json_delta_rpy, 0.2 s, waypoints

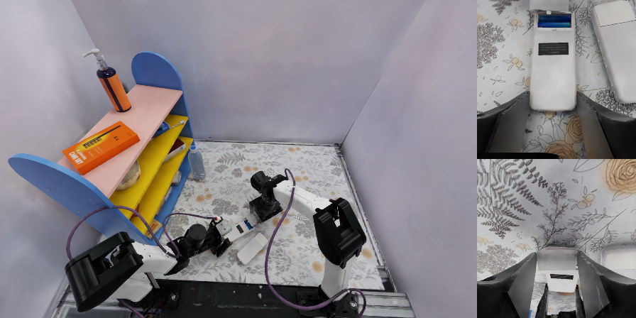R 294 -68 39, 8 4 -100, -84 -54 -9, 46. L 210 52 24, 51 -74 -44, -83 -56 -1, 53. Camera -75 8 859, 64 1 -77, 4 -100 1

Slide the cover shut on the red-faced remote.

{"right": {"position": {"x": -4.6, "y": 5.5, "z": -0.8}, "rotation": {"roll": 1.5, "pitch": 0.5, "yaw": 0.9}, "grip": 0.42}, "left": {"position": {"x": 0.1, "y": -0.1, "z": 0.0}, "rotation": {"roll": -0.1, "pitch": 0.1, "yaw": 0.1}, "grip": 0.48}}
